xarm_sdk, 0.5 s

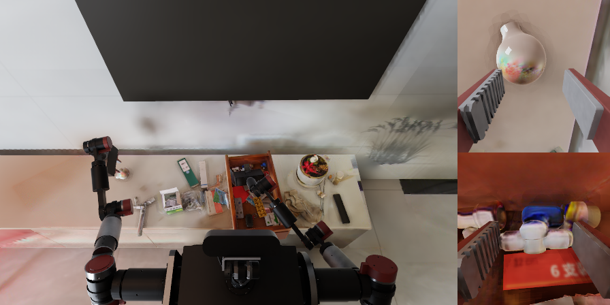R 602 -50 46, 76 11 -64, 13 -99 -1, 51. L 589 608 107, 27 0 -96, 96 0 27, 46. Camera -102 19 1236, 57 1 -82, 0 -100 -1
right.set_servo_cartesian([602.4, -49.9, 45.9, -179.3, -49.9, 7.2])
right.set_gripper_position(624)
left.set_servo_cartesian([589.4, 608.3, 106.7, 164.5, -0.2, 90.1])
left.set_gripper_position(554)

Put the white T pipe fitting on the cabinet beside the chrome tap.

right.set_servo_cartesian([586.8, -51.2, 68.9, -179.3, -50.1, 7.3])
right.set_gripper_position(489)
left.set_servo_cartesian([589.6, 608.2, 106.8, 164.5, -0.1, 90.0])
left.set_gripper_position(551)
